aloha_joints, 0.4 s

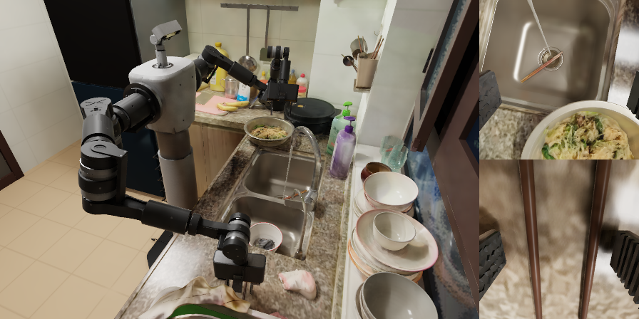R joints 0 43 -14 -60 97 77 90, 570 -590 19, 0 0 -100, -98 -21 0, 67. L joints -146 -73 132 -115 -70 105 4, 492 200 238, 8 -46 -88, -98 -18 0, 80. Camera 746 -1068 842, -28 78 -56, 94 34 0
[-2.540, -1.283, 2.310, -2.006, -1.220, 1.838, 0.063, 1.00, -0.007, 0.743, -0.248, -1.049, 1.698, 1.352, 1.566, 0.84]

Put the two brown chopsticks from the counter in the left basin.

[-2.540, -1.283, 2.310, -2.006, -1.220, 1.838, 0.063, 1.00, -0.015, 0.741, -0.248, -1.050, 1.698, 1.343, 1.572, 0.86]
